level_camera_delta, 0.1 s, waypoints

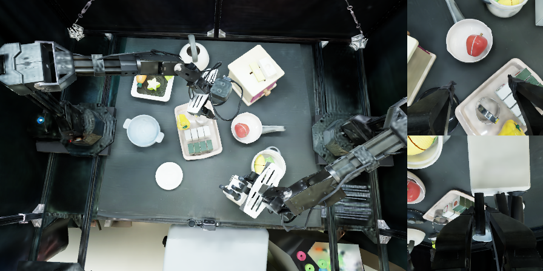R 122 733 25, -30 93 22, -56 1 -83, 11. L 48 731 262, 57 78 -27, -42 0 -91, 65. Camera 888, 0 97 23, 100 0 0

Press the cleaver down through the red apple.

R488478508500500500489 L500500500500500500500
